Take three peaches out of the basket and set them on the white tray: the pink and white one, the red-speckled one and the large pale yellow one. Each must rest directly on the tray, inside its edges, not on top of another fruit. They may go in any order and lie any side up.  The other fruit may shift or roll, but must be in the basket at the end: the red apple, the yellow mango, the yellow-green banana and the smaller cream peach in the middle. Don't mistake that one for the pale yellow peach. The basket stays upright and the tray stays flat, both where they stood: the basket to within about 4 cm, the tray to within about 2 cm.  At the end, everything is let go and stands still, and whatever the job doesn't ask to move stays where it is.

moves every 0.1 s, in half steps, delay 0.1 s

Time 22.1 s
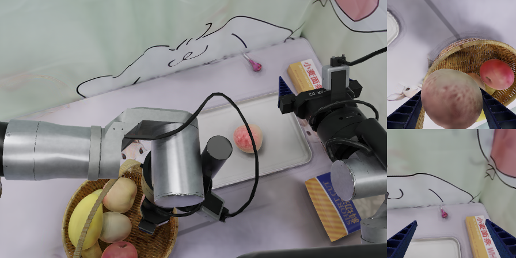C566 R560665358478532592597498524104e582655230 L482683288487599494466490407079e435591278

L542502557509500491490
L544506559507502491490
L540506557507500493490
L538512558509500493490
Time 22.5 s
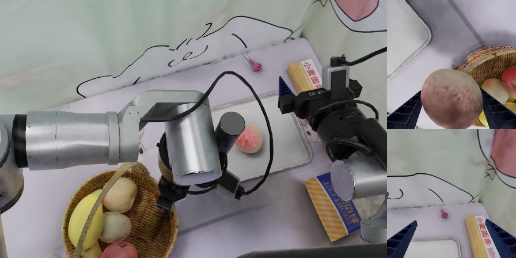C566 R560665358478532592597498524104e582655230 L492684301493600500464498407079e441593280

L537518560509500493490e530526504
L536518556507500493490e528528504
L534522554507500493490
L534526556509500493490
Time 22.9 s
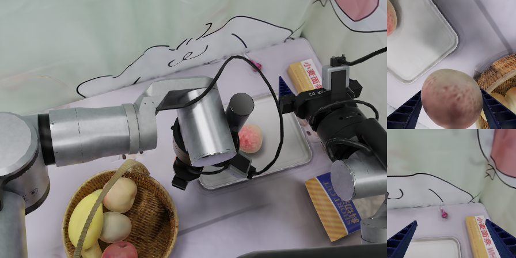C566 R560665358478532592597498524104e582655230 L499687312497600506463505407079e447597281

L532528553507498493490
L530530553507498495490
L530532555509500495490
L529532551509500493490
